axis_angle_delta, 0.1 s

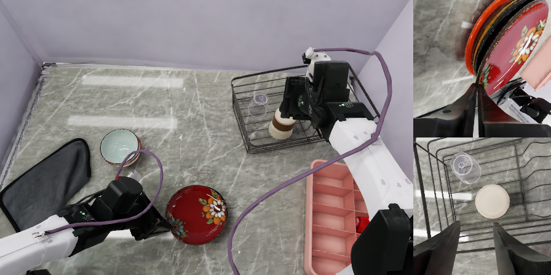R 469 -257 194, 74 13 -66, 7 -99 -11, 44. L 178 56 64, 30 -55 -78, 39 -67 63, 6. Camera 4 -38 827, 49 0 -87, 3 -100 2

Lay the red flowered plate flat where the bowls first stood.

right position: -4.9 5.3 0.5; rotation: 0.95 0.29 -0.05 22.4; gripper: 4.4
left position: 0.2 -0.4 3.0; rotation: -0.91 -0.41 -0.07 12.5; gripper: 0.0
